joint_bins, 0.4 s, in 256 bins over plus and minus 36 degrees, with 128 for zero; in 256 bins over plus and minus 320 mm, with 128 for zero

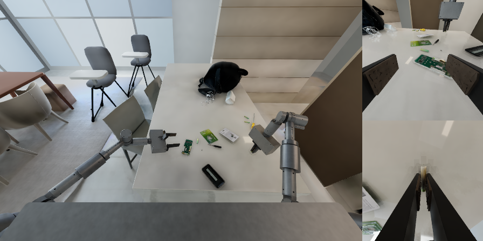R joints 116 -109 -48 -90 -8 107 51, 503 -457 34, 1 0 -100, -96 -29 -1, 7. L joints 66 105 -76 -68 -87 44 83, 565 38 65, 27 -92 -28, -96 -28 0, 77. Torso joints 397. Base. Camera 84 1 718, 71 0 -70, 0 -100 0

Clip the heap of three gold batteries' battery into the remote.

129 129 128 127 128 130 128 0 129 127 129 125 129 129 126 255 128 128 128 128
